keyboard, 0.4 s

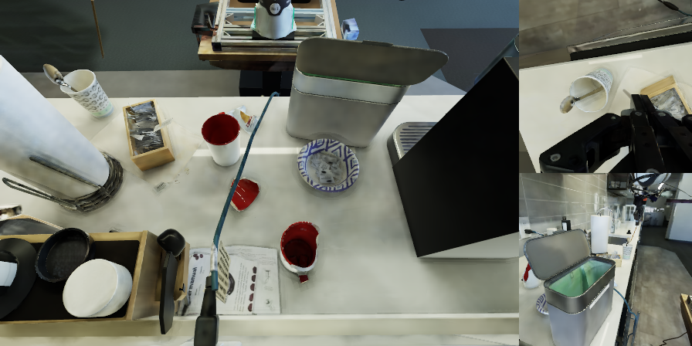R -344 255 554, -24 97 2, 95 24 -20, 4. Camera 557, 0 89 46, 100 0 0

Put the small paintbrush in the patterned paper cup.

> a53 f20 s9 e1 j4 x4
